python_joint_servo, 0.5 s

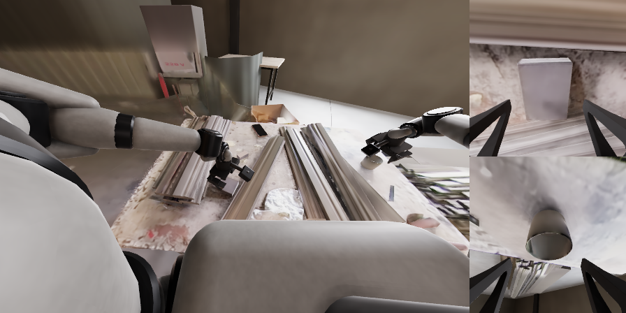R joints -53 57 -40 -43 -47 -35 -56, 496 -608 85, 10 -32 -94, 96 27 1, 85. L joints -76 51 -92 -123 -3 38 -57, 372 100 58, -1 -1 -100, -90 44 0, 89. Torso joints 600. Base. Camera 64 61 510, 70 0 -72, 1 -100 0
right.servo_j([-0.920, 1.000, -0.696, -0.743, -0.813, -0.613, -0.976])
right.gripper.move(0.085)
left.servo_j([-1.326, 0.897, -1.612, -2.154, -0.047, 0.655, -0.991])
left.gripper.move(0.089)
torso.move(0.600)
base.move(0.000, 0.000, 0.000)

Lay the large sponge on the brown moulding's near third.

right.gripper.move(0.086)
left.servo_j([-1.315, 0.888, -1.616, -2.145, -0.053, 0.660, -0.981])
left.gripper.move(0.090)
